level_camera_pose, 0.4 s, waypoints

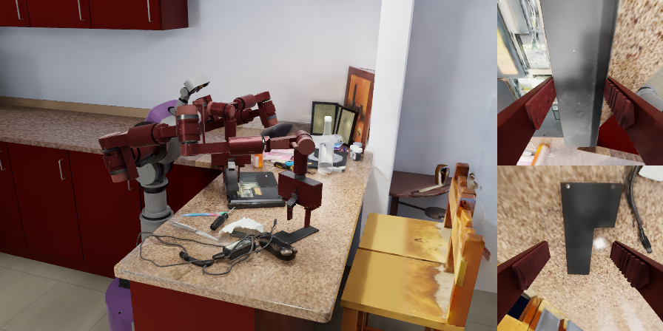R 173 716 1411, 0 100 0, -66 0 75, 72. L -73 701 1756, 0 100 8, -100 0 -10, 51. Camera 778, 0 34 94, 100 0 0
R543679603500600500434500575072 L482675689500600508400500490051

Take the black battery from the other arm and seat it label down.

R543680603500600500434500575072 L482675689499600508401500490009
